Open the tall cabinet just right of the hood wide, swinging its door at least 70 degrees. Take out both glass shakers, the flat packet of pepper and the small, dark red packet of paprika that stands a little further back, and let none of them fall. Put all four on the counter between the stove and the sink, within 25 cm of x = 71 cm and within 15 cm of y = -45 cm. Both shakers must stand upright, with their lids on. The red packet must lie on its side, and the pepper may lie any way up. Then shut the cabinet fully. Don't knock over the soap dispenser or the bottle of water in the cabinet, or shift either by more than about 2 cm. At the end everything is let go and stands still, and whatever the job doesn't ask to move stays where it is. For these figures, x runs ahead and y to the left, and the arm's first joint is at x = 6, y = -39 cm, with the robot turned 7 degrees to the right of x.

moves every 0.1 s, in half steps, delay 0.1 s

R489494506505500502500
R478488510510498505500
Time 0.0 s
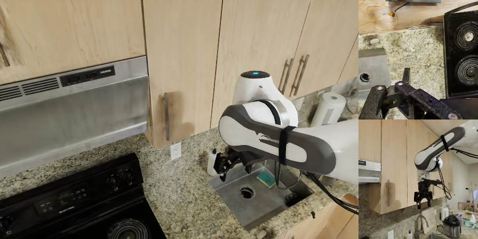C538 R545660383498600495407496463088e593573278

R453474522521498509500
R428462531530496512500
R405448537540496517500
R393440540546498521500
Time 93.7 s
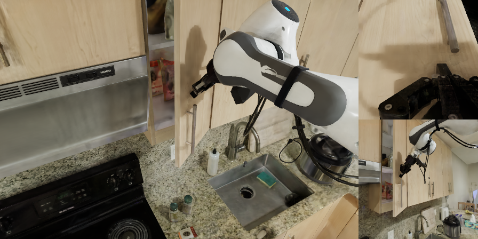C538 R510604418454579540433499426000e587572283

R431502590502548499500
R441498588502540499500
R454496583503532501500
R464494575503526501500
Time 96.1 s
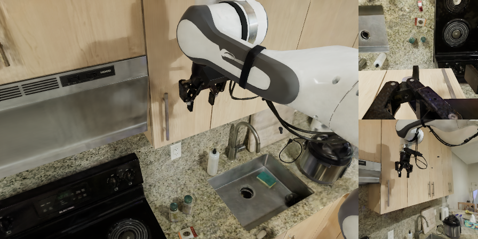C538 R517608405495599510411501455071e578570298

R501498502493496498512
R501496502495496498500
hold
hold
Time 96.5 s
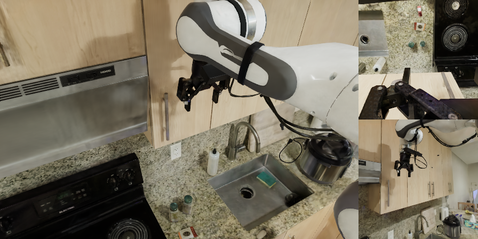C538 R517608404496600507411500455087e577570300

hold
R501500504
hold
hold
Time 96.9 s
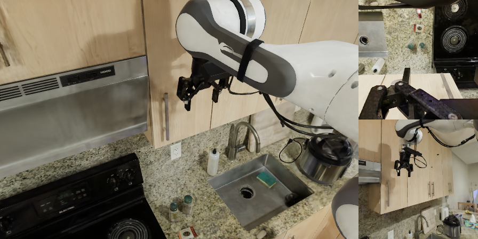C538 R517608405497600506411500454087e577570302

hold
hold
hold
hold
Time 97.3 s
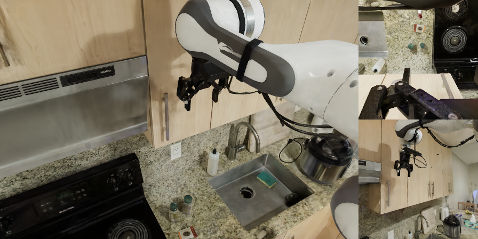C538 R517608405497600506411500454087e577570302

hold
hold
hold
hold
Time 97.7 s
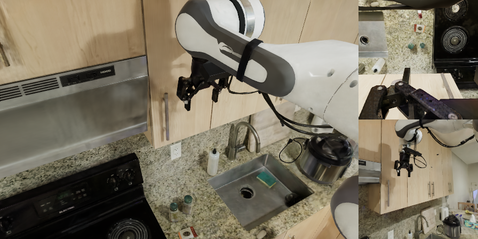C538 R517608405497600506411500454087e577570302

hold
hold
hold
hold
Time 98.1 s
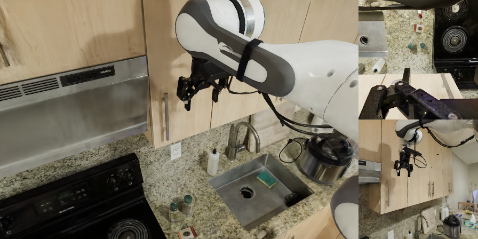C538 R517608405497600506411500454087e577570302

hold
hold
hold
hold
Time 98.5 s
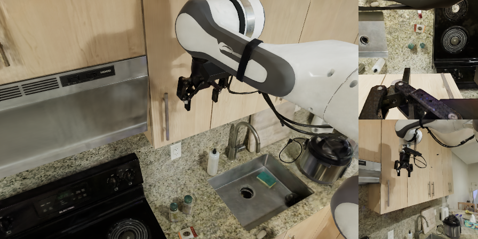C538 R517608405497600506411500454087e577570302

done
